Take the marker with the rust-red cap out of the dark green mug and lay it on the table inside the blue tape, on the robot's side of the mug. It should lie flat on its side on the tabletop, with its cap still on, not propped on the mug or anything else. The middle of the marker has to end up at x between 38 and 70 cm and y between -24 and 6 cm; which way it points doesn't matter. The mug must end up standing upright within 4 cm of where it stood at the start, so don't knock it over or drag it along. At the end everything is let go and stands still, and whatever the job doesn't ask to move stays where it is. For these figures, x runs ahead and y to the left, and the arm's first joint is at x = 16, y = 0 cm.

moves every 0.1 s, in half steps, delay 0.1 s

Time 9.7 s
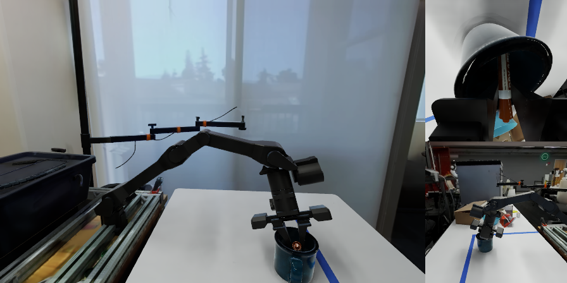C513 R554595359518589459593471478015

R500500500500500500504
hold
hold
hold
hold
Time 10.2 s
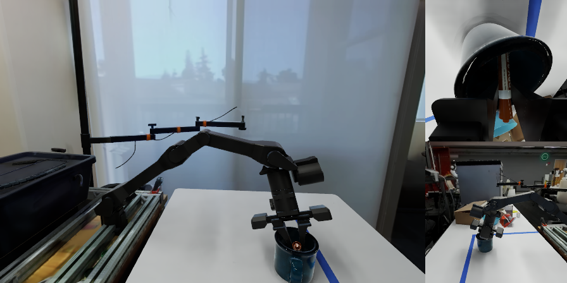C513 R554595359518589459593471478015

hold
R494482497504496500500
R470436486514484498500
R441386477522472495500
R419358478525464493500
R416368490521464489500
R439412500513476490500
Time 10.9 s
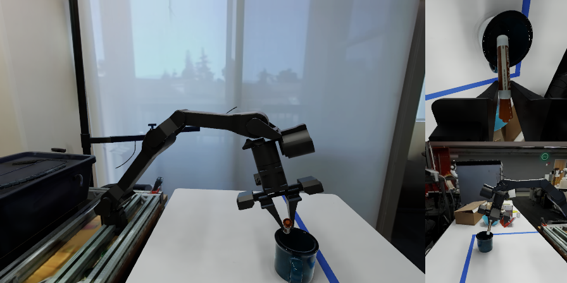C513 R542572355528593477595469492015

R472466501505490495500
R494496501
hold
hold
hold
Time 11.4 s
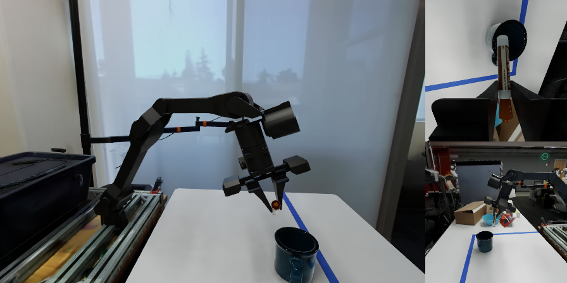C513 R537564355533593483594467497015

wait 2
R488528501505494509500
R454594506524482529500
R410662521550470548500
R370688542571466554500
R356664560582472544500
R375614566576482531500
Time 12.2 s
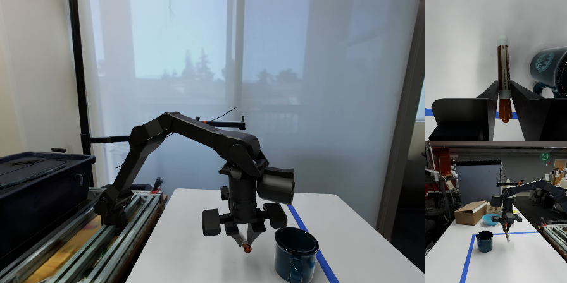C513 R517594361502597523600495509015

R417560549552494516500
R467520522523498505500
R495502505
R504498498
hold
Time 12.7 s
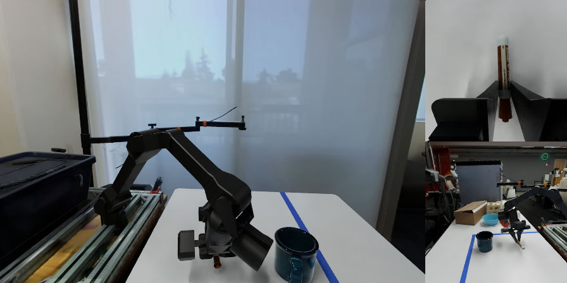C513 R503605368492585552599501513015

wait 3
R500504500
R500510500
R500512500
R500512500
R500508500
R498508500
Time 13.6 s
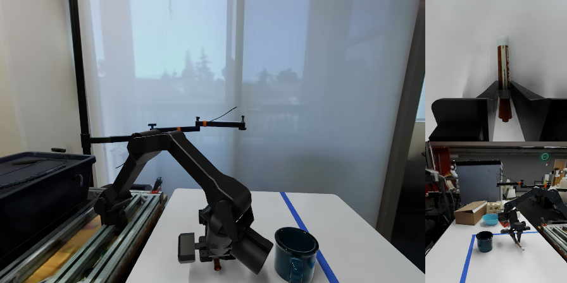C513 R503607368492585551599501513015

R498510500
R500510500
R500510502
R500510502
R500508500
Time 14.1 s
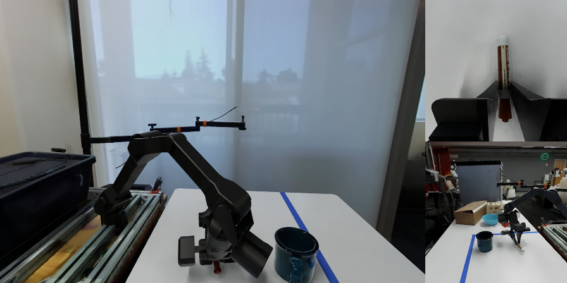C513 R503609368492585551599501513015

R500506500
R500508500
R500510500
R498506500500500500528
R498502500500500500528
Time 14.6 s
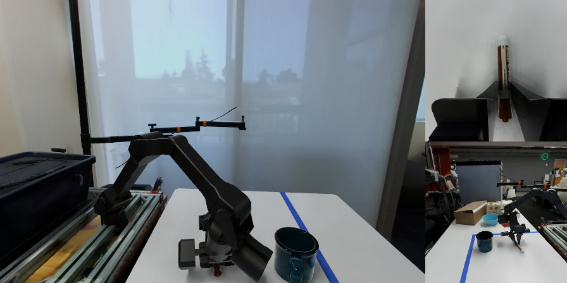C513 R504611368492585552599501513019

R500500500500500500520
hold
hold
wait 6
R501480496
R503440490
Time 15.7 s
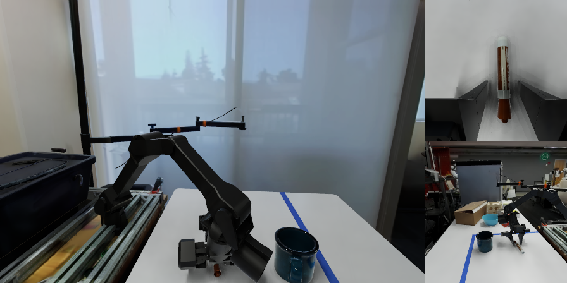C513 R504611368492585552599501514043

R502408484
R498416486
R499458494
R500490500
hold
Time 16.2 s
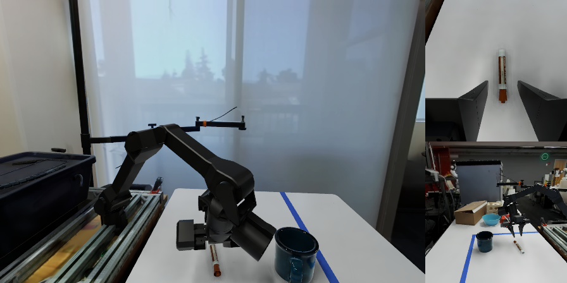C513 R503596366491585552599502513043

hold
hold
hold
hold
hold
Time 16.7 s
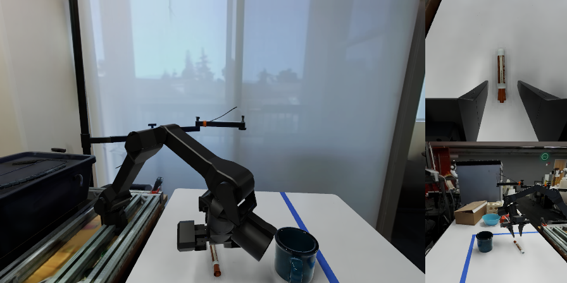C513 R504597366492585552599501514043

hold
hold
hold
hold
hold
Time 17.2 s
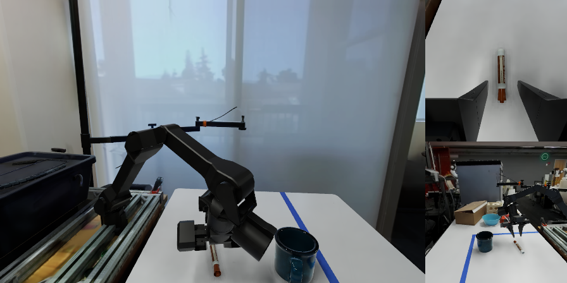C513 R504597366492585552599501514043

hold
hold
hold
hold
hold
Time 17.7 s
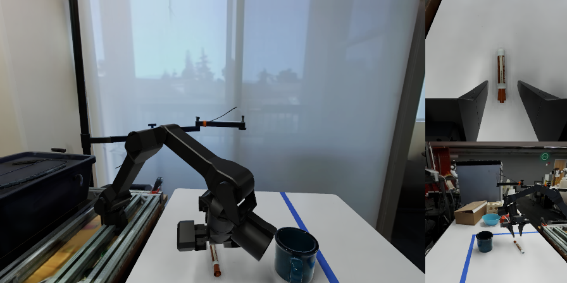C513 R504597366492585552599501514043

done
